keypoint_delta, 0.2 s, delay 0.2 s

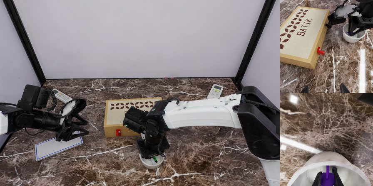R 34 631 390, -4 99 15, 93 -2 36, 16. L -202 524 431, 77 58 26, 33 -1 -94, 45. Camera 663, -1 65 76, 100 1 0

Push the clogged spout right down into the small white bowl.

R500498501506501487494503484 L500500500501500496498500504
